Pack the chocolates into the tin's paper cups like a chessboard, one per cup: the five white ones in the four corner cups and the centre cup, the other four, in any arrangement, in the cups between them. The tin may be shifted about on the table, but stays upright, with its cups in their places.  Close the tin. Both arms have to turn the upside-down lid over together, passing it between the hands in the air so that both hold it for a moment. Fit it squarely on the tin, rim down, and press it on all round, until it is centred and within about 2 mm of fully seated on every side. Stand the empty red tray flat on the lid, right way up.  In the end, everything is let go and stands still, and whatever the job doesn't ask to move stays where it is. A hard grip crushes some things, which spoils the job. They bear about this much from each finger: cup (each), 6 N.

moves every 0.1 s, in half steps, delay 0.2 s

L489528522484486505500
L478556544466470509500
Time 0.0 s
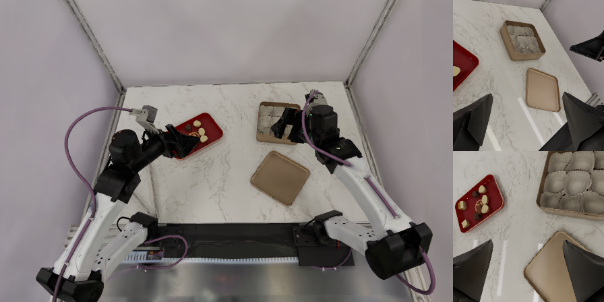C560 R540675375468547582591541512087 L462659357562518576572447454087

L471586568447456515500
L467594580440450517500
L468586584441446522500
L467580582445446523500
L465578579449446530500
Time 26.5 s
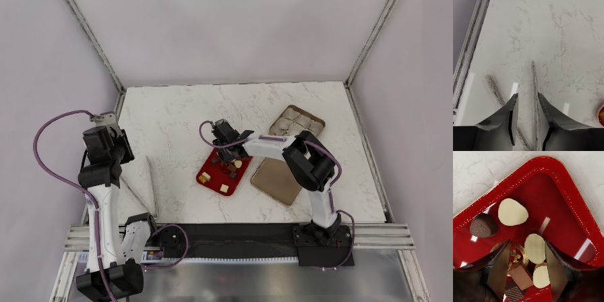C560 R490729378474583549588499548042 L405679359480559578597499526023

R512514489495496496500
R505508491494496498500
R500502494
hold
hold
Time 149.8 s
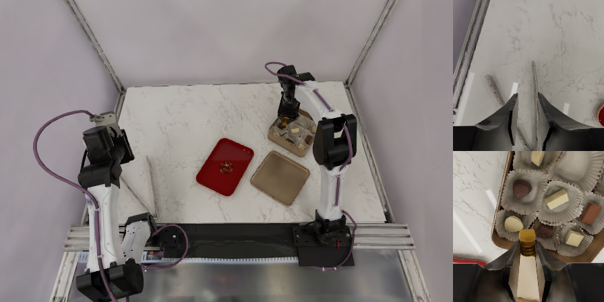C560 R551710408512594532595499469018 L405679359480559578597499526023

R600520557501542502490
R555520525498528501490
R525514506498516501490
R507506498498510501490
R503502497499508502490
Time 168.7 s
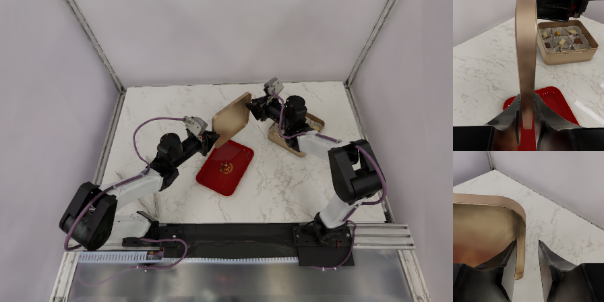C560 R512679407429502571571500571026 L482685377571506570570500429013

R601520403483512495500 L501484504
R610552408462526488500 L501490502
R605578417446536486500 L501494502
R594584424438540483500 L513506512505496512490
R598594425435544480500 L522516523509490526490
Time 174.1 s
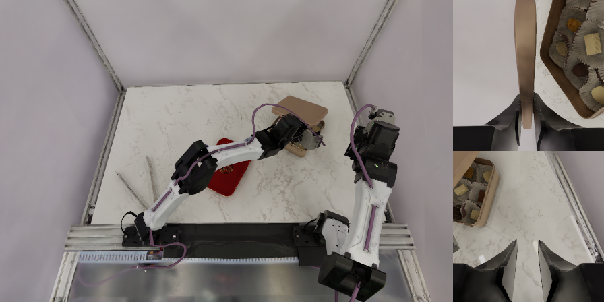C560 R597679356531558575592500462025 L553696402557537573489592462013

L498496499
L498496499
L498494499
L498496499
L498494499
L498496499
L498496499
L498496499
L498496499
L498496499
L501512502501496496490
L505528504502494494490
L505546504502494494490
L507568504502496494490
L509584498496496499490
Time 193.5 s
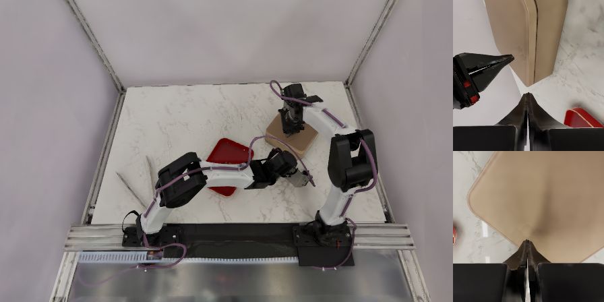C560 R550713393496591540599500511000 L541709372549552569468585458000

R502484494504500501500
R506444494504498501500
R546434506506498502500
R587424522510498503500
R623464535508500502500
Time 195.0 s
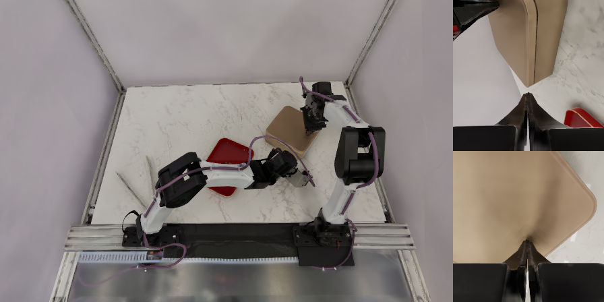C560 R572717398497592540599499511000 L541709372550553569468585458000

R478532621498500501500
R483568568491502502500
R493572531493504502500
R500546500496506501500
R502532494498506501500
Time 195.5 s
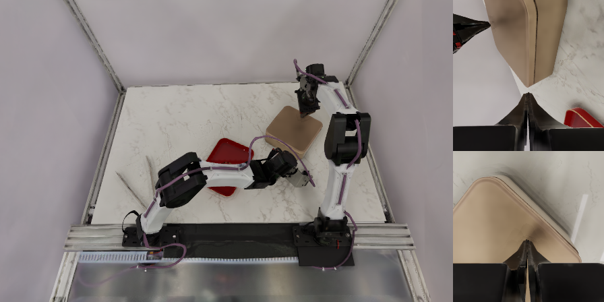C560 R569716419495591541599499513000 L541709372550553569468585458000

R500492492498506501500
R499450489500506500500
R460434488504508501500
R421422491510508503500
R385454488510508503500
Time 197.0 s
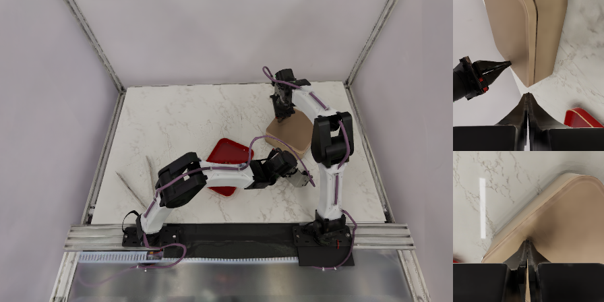C560 R545716415492592540599501517000 L541709372550553569468585458000

R521472500499512498500
R523496492494512498500
R523502492496512499500
R521500500499512498500
R520500502501512498500
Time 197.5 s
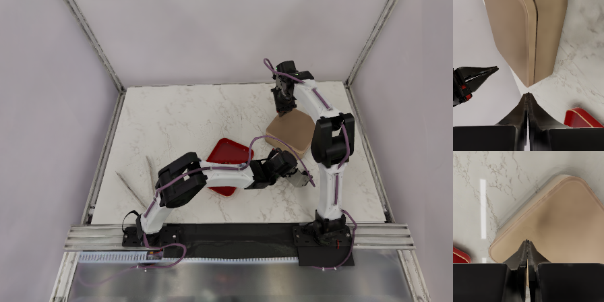C560 R545709416493591540599501517000 L541709372550553569468585458000

R518500501501510498500
R514500502500508500500
R506500500
hold
hold
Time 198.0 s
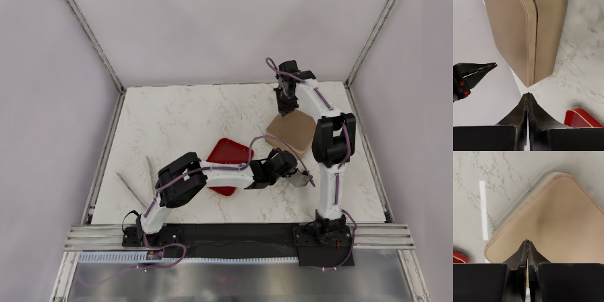C560 R548709416495591540599500512000 L541709372550553569468585458000

hold
R499500498500498500524 L495454494502500494530
R499500498500498500524 L491406489503500490530
R499500498500498500521 L448390484493486481525
L408384480486472471500
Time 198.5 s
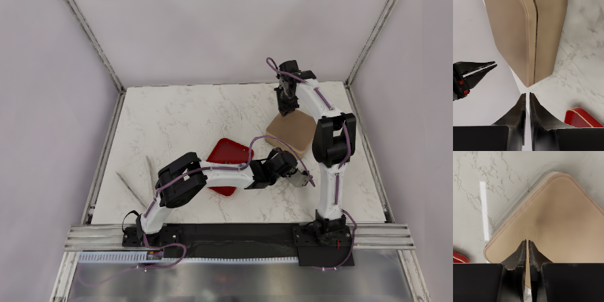C560 R548709416495591541599500511012 L541709372550553569468585458016

R483482480506470494500 L362414479472452460500
R467462463512440489500 L324466482460440459500
R448460436513406483500 L308510484453434461500
R427450425517380480500 L302526490451430460500
R412458417518366481500 L307520487455430457500
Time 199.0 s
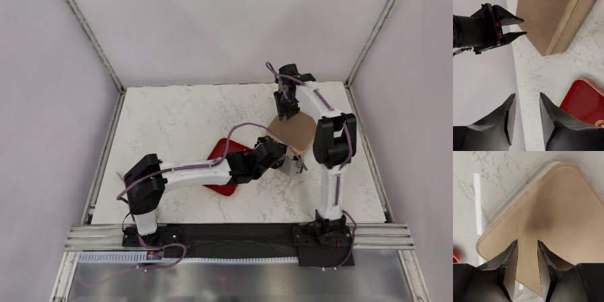C560 R549711413496593537599498517024 L528687368551547572492586450029

R412474413517360478500 L313510483458432452500
R419488409517360480500 L316508480461432450500
R421490409517360480500 L319512476461434450500
R419488410519358485500 L328518473461438449500
R414484411521358487500 L333524470461440449500
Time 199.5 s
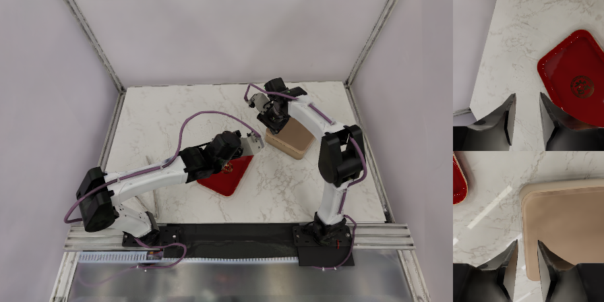C560 R536708392482593531555484582024 L489683368535552578544565438029

R413488407521356492500 L342524469462444447500
R415490403523358494500 L348522471464446447500
R415492401524358497500 L364522471468452448500
R411490400525358499500 L379526472468458453500
R408500405526362504500 L399528476472464456500
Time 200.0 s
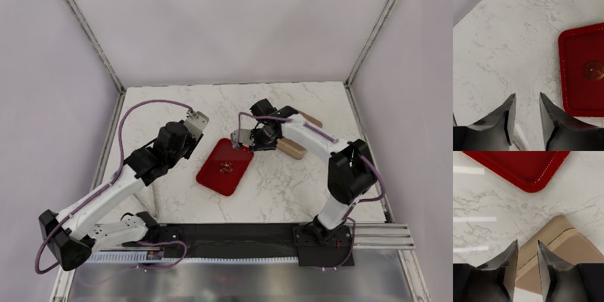C560 R524708373472594518477475594024 L455676367522551583584533458029

R406512409525368506500 L411530477475468459500
R436552428512404502500 L422536489474470467500
R461582449501438498500 L427540499475470473500
R478566475496466499500 L460540500478484483500
R481542488495480503500 L490530499485494489500
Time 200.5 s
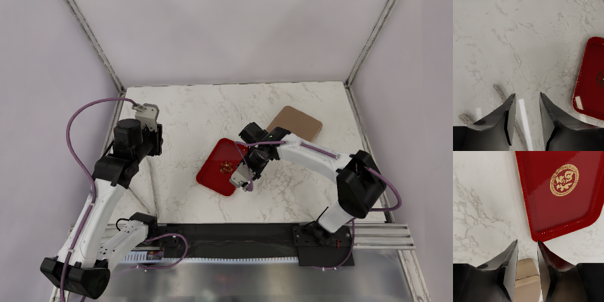C560 R512713356467594505421469553024 L431674366509553585599507486029

R477516493496486505500 L511522497488504492500
R480506492498488508500 L515518498491504495500
R483508488494490505500 L513516498491504495500
R485508487494490505500 L511516499493502496500
R487508488495492503500 L509514498493502496500
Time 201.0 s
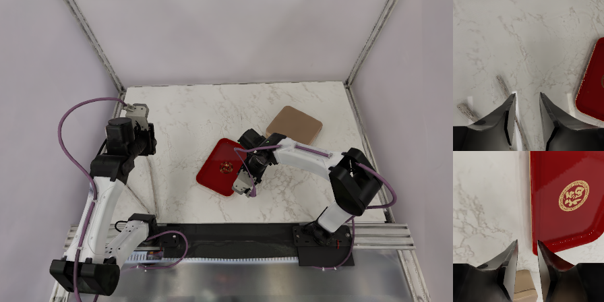C560 R511718355468595503416470546024 L426677366506557582600502492029

R491506489495494503500 L505510497
R494506492 L502508499
R499504496
hold
hold
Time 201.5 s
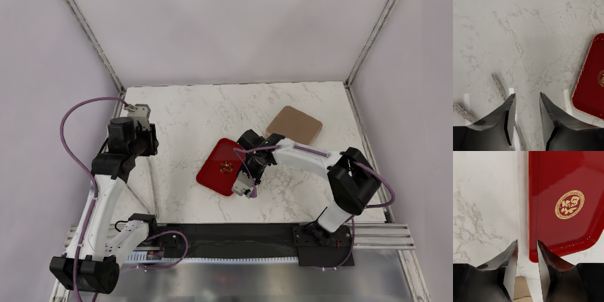C560 R509719354466594499415469543024 L427679366508559580600499491029

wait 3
R488514511503502503500
R475528522506502506500
R470546524506502506500
R468556522505500506500
R477552514503500503500
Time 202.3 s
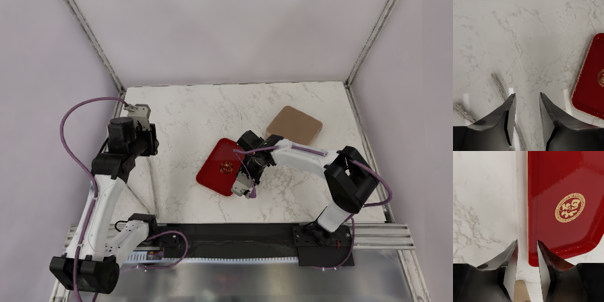C560 R508722355465594499415469543024 L427679366508559580600499491029

R483548507500502500500
R488528507
R490512505
R494498506
R496496505
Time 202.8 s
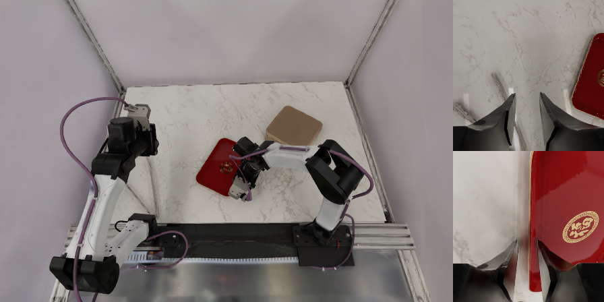C560 R506733356466594498414470542024 L427679366508559580600499491029

R499496504
R499496502
hold
hold
hold
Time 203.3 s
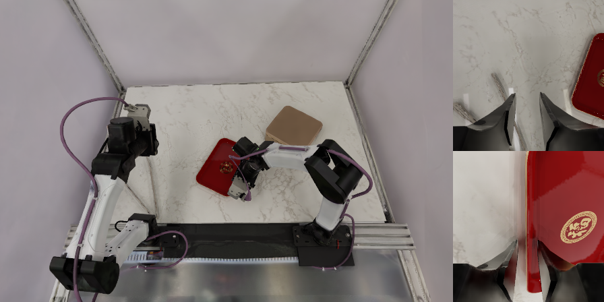C560 R505733356465594498415469542024 L427679366508559580600499491029

hold
R501496502
hold
hold
hold
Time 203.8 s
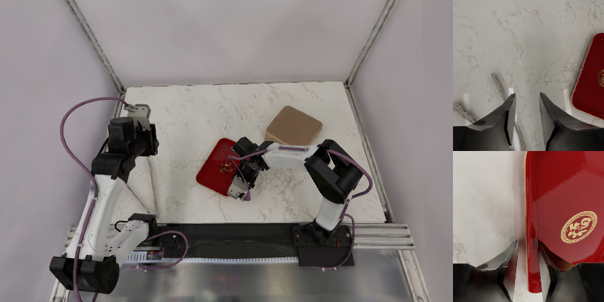C560 R505733356465594498415469543024 L427679366508559580600499491029

R499498502502500499476
R499498502502500499476
R499498502502500501486
hold
hold
hold
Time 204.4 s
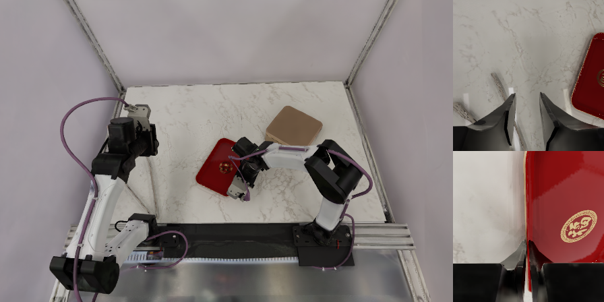C560 R505733356465594499415469543003 L427679366508560580600499491029

R501472502502500501498
R499444502503500503498
R507402498502500501498
R507362496501502498498
R521352515503530503498
R541364525503558503498
R572418530501586502498
R588458539499604504498
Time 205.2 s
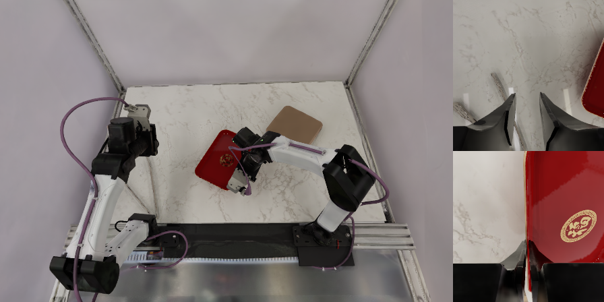C560 R507715356465594503418468547003 L427679366508560580600499491029

R596480554501616504498
R601492560501622504498
R592498570501622504498
R587502579503622503498
R585502593505620504498
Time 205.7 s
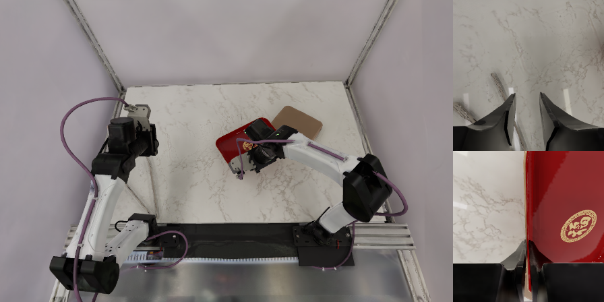C560 R523709361474595520458470586003 L427679366508560580600499491029

R581500604506620502498
R577494619510616503498
R577488626510612501498
R565490610510590503498
R552492591508570502498
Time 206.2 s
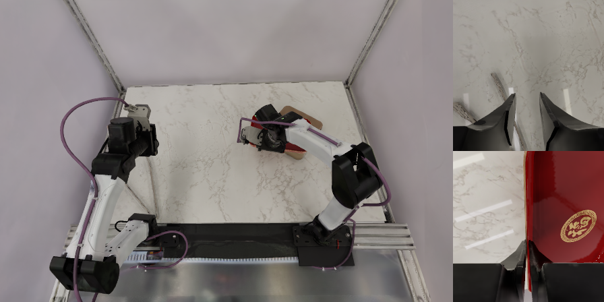C560 R537711374492595530517472594003 L427679366508560580600499491029

R531494555506542502498
R517492532504524499498
R510492522505512497498
R509492519505508497498
R508492521505506497498
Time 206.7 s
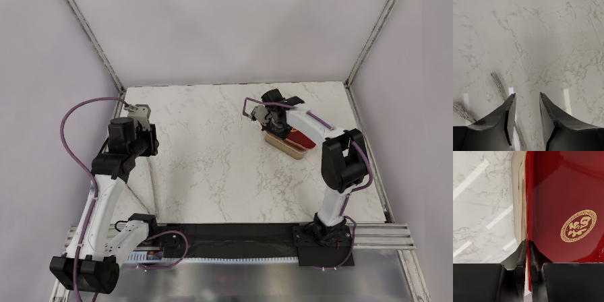C560 R545711387503595532554471579003 L427679366508560580600499491029

R508490523505506497498
R506492521505504497498
R508496515503504497498
R506500506
R503500503
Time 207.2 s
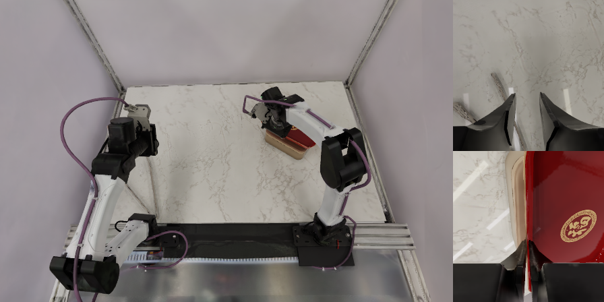C560 R546710389504594534556470577003 L427679366508560580600499491029

hold
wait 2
R498514506504500501498
R497528510508500502498
R499542504504500501498
R502556494500500500498
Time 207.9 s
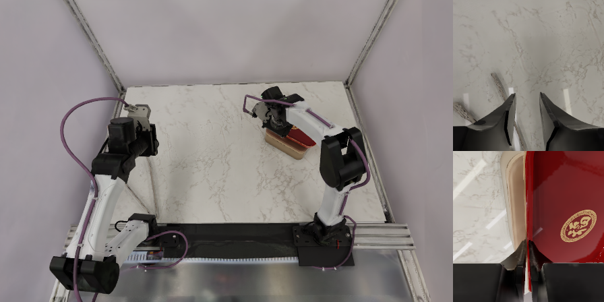C560 R546710390506594535556468577003 L427679366508560580600499491029

R502544492
R501530496
R500518500
R500514500
R501514498
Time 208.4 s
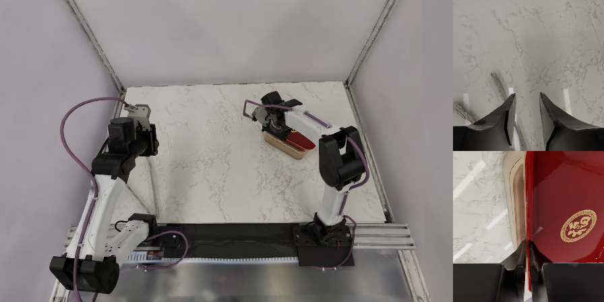C560 R546715390506594535556468576003 L427679366508560580600499491029

R501514496
R501512496
R501508496
R501506496
R502504494
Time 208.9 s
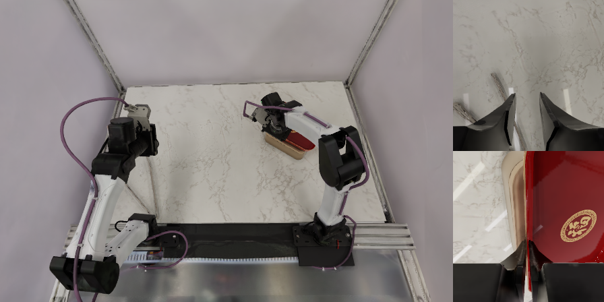C560 R546716390505593536556468576003 L427679366508559580600499491029

R500504494
R500504494
R500504494
R500504494
R500504494
R500504494
R500504494
R500504494496498499522
R500504494496498499522
R500502494496498499519
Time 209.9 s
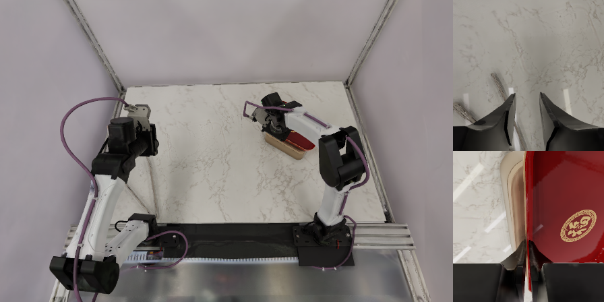C560 R546717390506593536556467576004 L427679366508559580600499491029

R498498499
R495496503
R494496505
R496496505
R491460502505500504500
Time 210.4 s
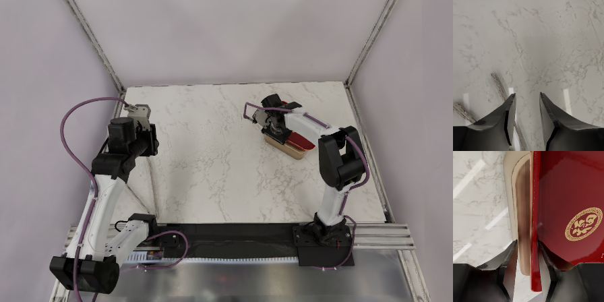C560 R547718389506594534556468576024 L427679366508559580600499491029

R486422498511500505500
R489386467508500502500
R496356438506502502500
R507350402
R522360379
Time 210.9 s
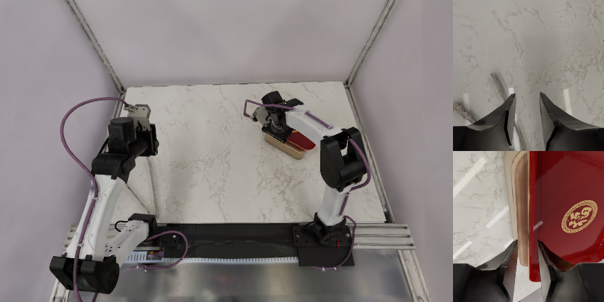C560 R547714388507594533556469577024 L427679366508559580600499491029

R525404397
R519442424499504498500
R511480457495504494500
R505496476495504494500
R503496489
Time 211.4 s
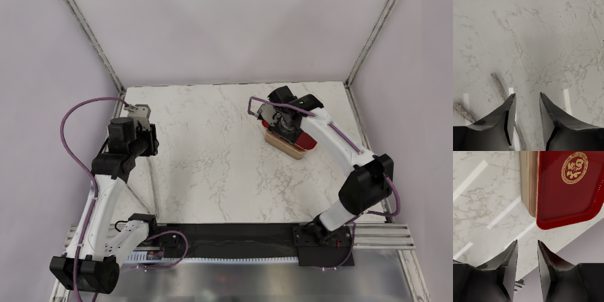C560 R548691372504593536556468577024 L427679366508559580600499491029

R501494496
R501494498
R498492499
R498492499
R500494500
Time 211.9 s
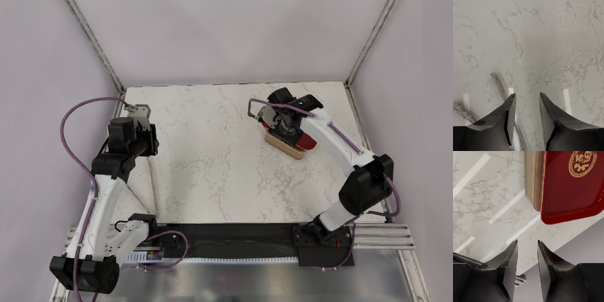C560 R549691369505594533556470577024 L427679366508559580600499491029

R501494502
R501494502
R499494502
R499496502
R499496502
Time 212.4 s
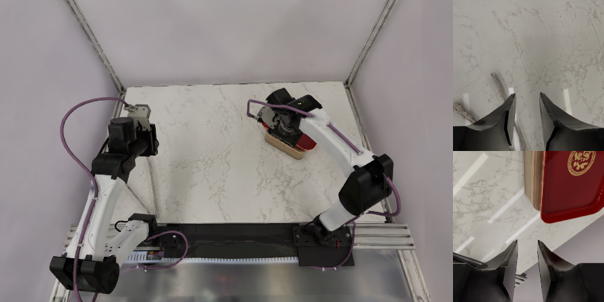C560 R549691369507594534556468576024 L427679366508559580600499491029

R499496502
R499496502
R499496502
R499496502
R499496502
R499496502
R499496502
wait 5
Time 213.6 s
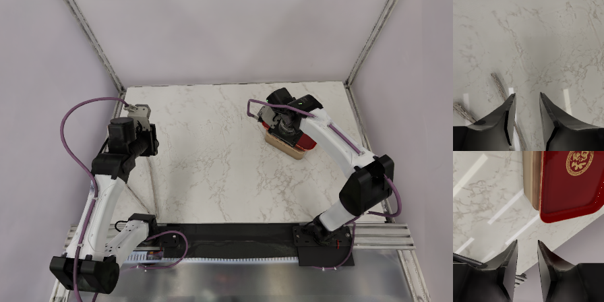C560 R549690369507594535557468576024 L427679366508559580600499491029

hold
hold
hold
hold
hold
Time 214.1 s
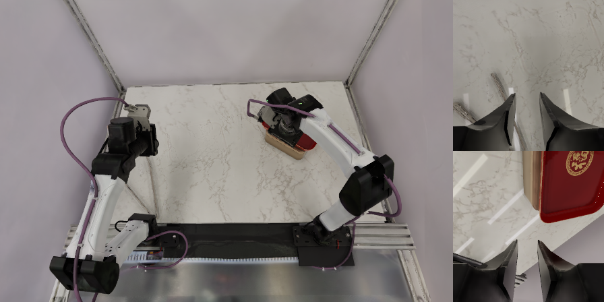C560 R549690369507594535557468576024 L427679366508559580600499491029

done
